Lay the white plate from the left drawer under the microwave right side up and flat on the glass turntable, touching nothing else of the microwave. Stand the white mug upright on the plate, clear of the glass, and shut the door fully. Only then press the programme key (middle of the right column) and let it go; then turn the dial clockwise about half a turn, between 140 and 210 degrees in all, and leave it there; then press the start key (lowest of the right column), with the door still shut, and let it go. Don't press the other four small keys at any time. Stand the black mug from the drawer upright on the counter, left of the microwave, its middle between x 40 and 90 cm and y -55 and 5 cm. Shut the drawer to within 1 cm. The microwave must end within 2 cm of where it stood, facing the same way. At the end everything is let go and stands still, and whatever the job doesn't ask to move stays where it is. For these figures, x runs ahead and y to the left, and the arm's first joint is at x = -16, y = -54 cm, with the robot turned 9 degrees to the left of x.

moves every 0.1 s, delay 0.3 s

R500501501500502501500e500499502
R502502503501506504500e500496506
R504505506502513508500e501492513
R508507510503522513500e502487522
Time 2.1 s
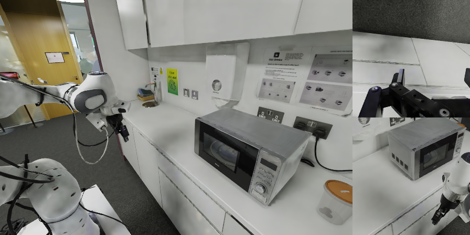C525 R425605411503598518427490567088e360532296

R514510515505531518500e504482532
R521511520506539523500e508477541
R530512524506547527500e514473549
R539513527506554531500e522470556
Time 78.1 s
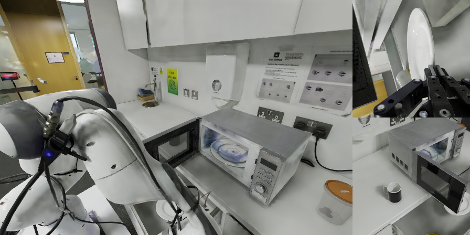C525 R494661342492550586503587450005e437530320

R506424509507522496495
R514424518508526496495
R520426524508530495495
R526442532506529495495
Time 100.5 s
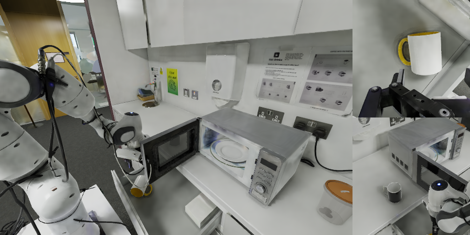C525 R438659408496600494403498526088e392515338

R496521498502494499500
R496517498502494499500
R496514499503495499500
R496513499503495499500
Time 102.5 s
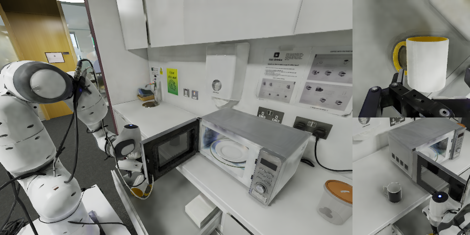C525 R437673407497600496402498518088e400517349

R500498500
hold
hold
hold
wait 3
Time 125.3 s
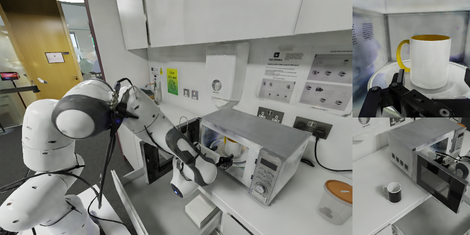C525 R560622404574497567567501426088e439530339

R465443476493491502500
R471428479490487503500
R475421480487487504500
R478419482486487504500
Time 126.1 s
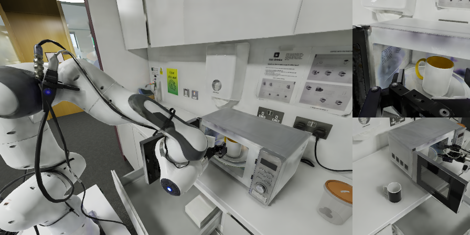C525 R541593393555511583584490446088e409517337

R500465491495498502500
R502484495
R503494496
R504495496
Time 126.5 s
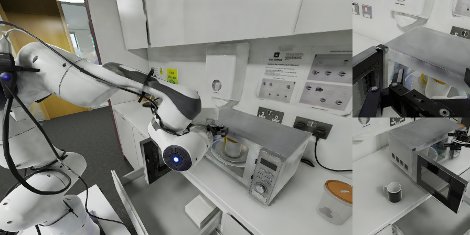C525 R537577390546522586589485457088e398515338

R505495496
R505495497
R504495498
R503496499
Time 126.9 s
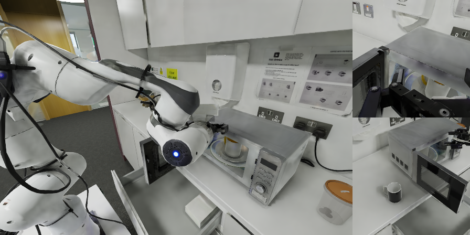C525 R537575390545524586589485457088e396515338

R503497500
R502499500
hold
hold
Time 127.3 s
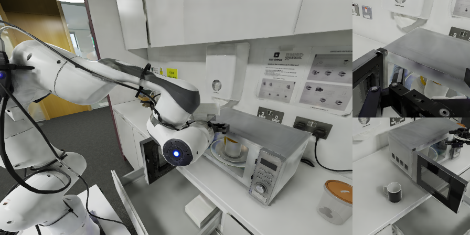C525 R538574389546523586589486456088e397515338

hold
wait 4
R486499508496496499460
R473498515493493499460
R460495521490489498460
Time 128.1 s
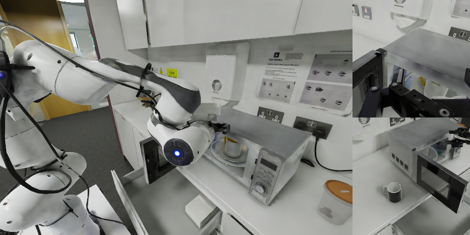C525 R538574389546523586589486456088e397515338

R463492519492491499460
R457491520492490499460
R451494520491490499460
R445496522490488499460
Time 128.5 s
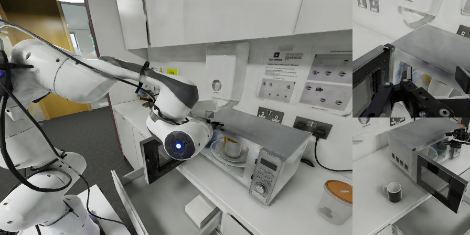C525 R533574393539530587592482465057e394515338

R453497517493491499462
R451498516492490499471
R448499516490489499480
R444500517488488499490
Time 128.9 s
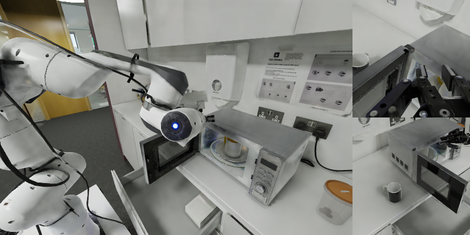C525 R523572399531538587595477477020e388515339

R440500516487488499500
R437502513485488498500
R441503509486490498500
R440506504485490498500
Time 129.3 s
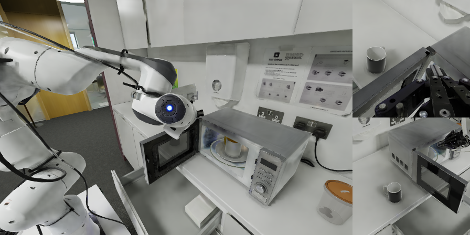C525 R513571403522546586596474489000e381516340

R439508501484490497500
R444509499485491498500
R444509497484491497500
R442510495482491496500
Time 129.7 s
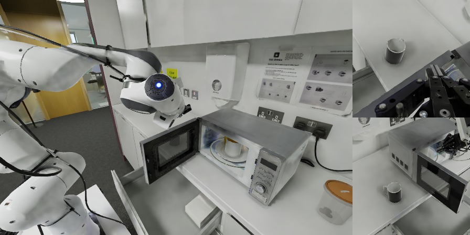C525 R499571406514559580596471504000e371518342

R449510494485493497500
R449511489483493496500
R448512483481494494500
R457511485484495495500
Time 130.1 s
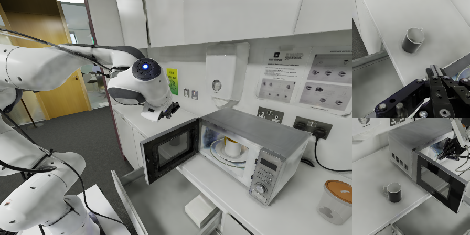C525 R486572405509571570593470519000e361522343

R456511481483496494500
R454513477481496493500
R462513480484497495500
R464520479485497495500
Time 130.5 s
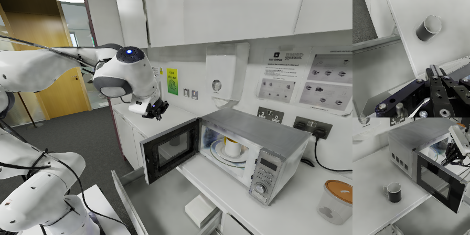C525 R476573402510582557590469530000e350527344

R465529476484497495500
R474539478488497496500
R483545482492498498500
R495546481497497498500
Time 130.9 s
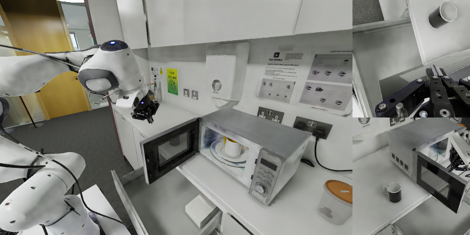C525 R467575396514590542587469538000e341534346

R507546478499497497500
R518534471501495496500
R524523467502495496500
R529513463503494496500
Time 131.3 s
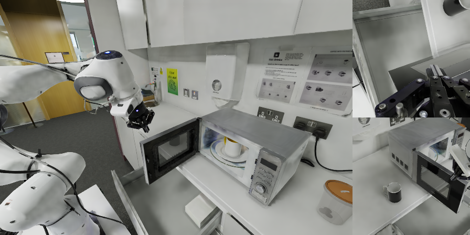C525 R464585391515593535586471541000e336539347

R525509469503495497500
R528509471503494496500
R531508472503493495500
R535508470503493494500
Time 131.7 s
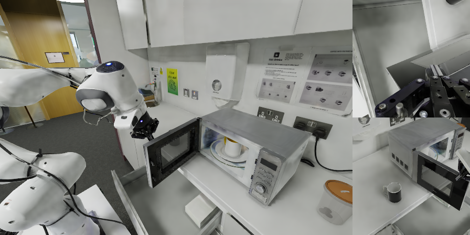C525 R470590382518591536584467542000e338537347

R528507476503494496500
R531506477503494495500
R535504478504493494500
R541503477505493493500
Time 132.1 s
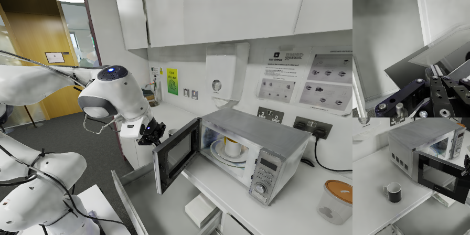C525 R479591373521589540581461544000e344532347

R534503483505494495500
R538503485506494494500
R541503488507494492500
R546501488508494491500
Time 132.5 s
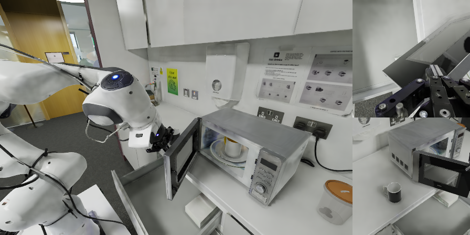C525 R488591365525587543577455546000e352527345

R538502491507495492500
R540502492507495492500
R543501494508495490500
R548500493509495489500
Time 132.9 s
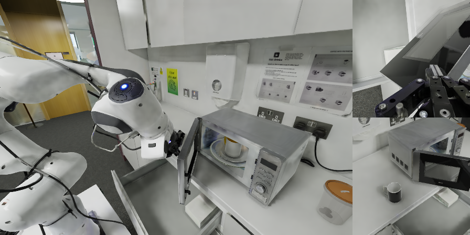C525 R501592359529583548572448547000e362521342

R540501495508496491500
R543501497508496490500
R546501500508496489500
R550500501509496487500
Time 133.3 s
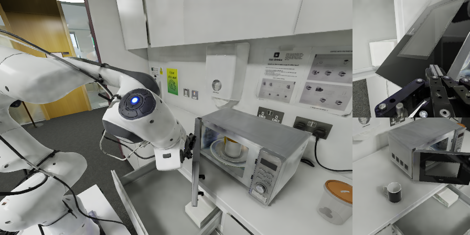C525 R512592355534577553566440545000e373518339

R542501502507496489500
R544501502507497488500
R547500504507497487500
R551499506508497485500
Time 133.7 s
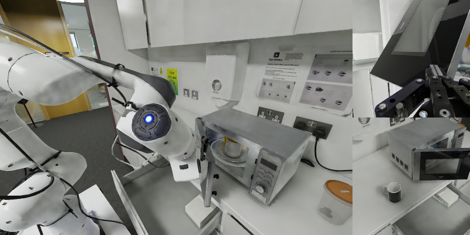C525 R523592354539571558560432543000e382516337

R543500505507498487500
R545501507507498487500
R547501508507499486500
R552500510507499484500
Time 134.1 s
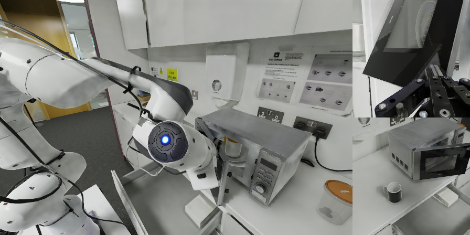C525 R536592354546562564550423539000e394515335

R540500508505500487500
R542502508505500488500
R545502509505500488500
R539501508504501489500
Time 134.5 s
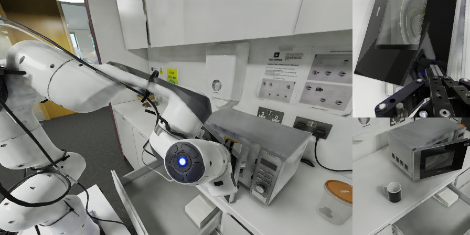C525 R548592355552552568541415534000e405516333

R539502509503501491500
R537503510502501493500
R529500508502501494500
R526499508501501495500
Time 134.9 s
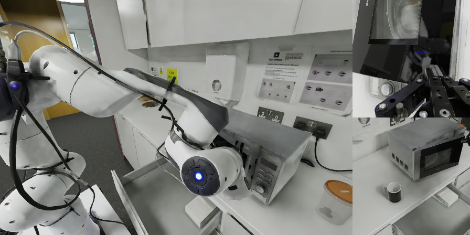C525 R558593357555546570534411531000e414518333

R523499508501501496500
R522498509501501496500
R522498510501501497500
R521498509501501497500
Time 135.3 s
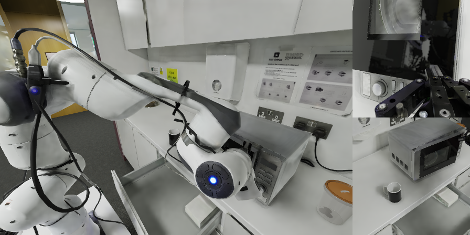C525 R565594359556544570532410531000e420520333

R519499509501502497500
R519498509501502497500
R520498510501502497500
R521498510501502497500
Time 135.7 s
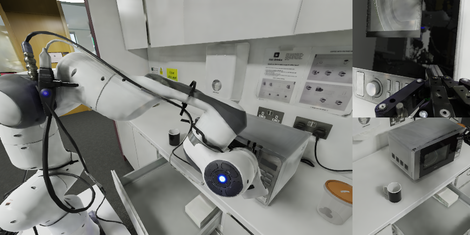C525 R569594360556544570531410531000e423521333

R523498511501502498500
R522498510501502498500
R520498510501502498500
R518498509501502498500
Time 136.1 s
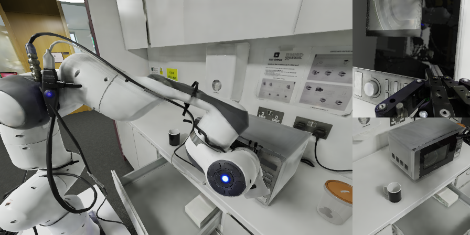C525 R570595360556544571531410531000e425522333

R516498508501503498500
R514497507501503498500
R512497507501503498500
R512497507501503498500
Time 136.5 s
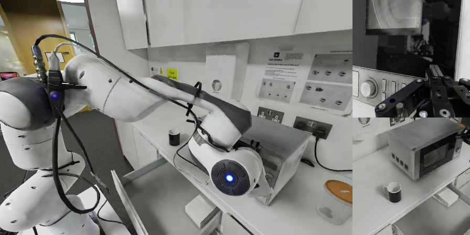C525 R572595361556543571530410531000e426523333

R512497507501503498500
R512497507501502498500
R512497507501502498500
R512497507501502498500
R512497507501502498500
R512497507501502498500
R512497507501502498500
R500498499
R487498491
R479499485
R467503480500499499500
R456507479498497499500
R447510479497494499500
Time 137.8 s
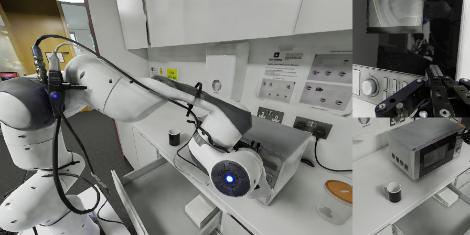C525 R572595360556544570531410531000e426523332

R454506487498494499500
R452509489497492499500
R451512489496491499500
R448517487495490500500
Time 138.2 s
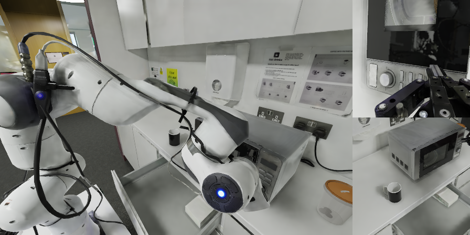C525 R565599353555546569532411533000e423521331

R454513490496491499500
R453513489497491499500
R452514489496491499500
R448516487496490500500
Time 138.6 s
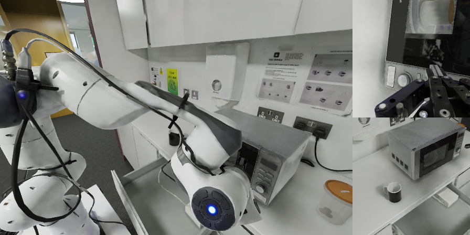C525 R555604348550550571531414540000e419520330

R455511491497491499500
R454511491497491499500
R453513490496490499500
R449516488496490499500
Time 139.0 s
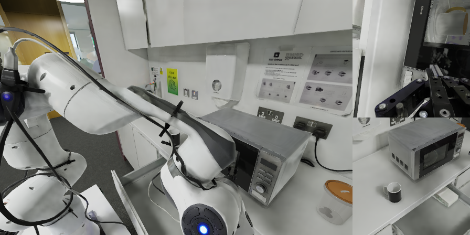C525 R544612342543556571530417547000e416519329

R456511491497491499500
R455511491497491499500
R454512491497490499500
R450515489496490499500
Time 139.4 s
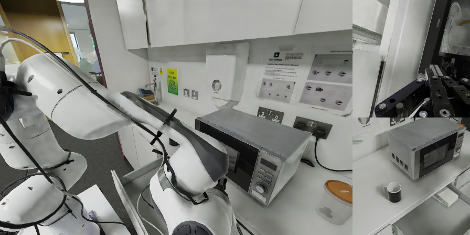C525 R534618337536560571528420553000e413518328

R457511492497491499500
R456511492497491499500
R455512491497491499500
R452514489497490499500
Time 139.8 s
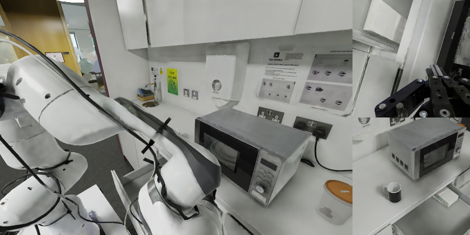C525 R524624332529565570526424559000e411518327

R459510492499492498500
R458510491499492498500
R457512490499492498500
R454514488498492498500
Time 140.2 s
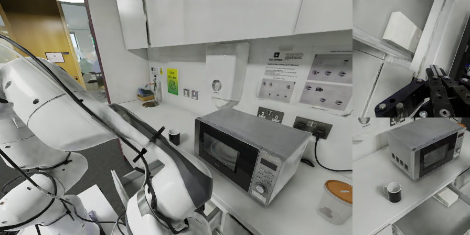C525 R515630327523569569523427565000e410517326

R461510492499493498500
R461510491499493498500
R460511490499493498500
R457514487499493498500
